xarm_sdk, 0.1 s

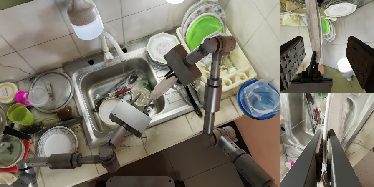R 535 -107 295, 8 34 -94, -77 -57 -28, 3. L 441 -4 260, 81 -49 -31, 54 84 10, 49. Camera 68 33 1258, 37 -2 -93, 0 -100 2
right.set_servo_cartesian([535.5, -107.0, 294.6, -163.6, 12.6, -50.0])
right.set_gripper_position(36)
left.set_servo_cartesian([441.1, -3.7, 260.3, 162.3, 70.8, 130.4])
left.set_gripper_position(533)

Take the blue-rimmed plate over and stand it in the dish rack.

right.set_servo_cartesian([564.0, -148.3, 299.5, -164.3, 7.3, -52.5])
right.set_gripper_position(0)
left.set_servo_cartesian([414.0, 13.3, 270.6, 162.1, 70.7, 130.2])
left.set_gripper_position(776)
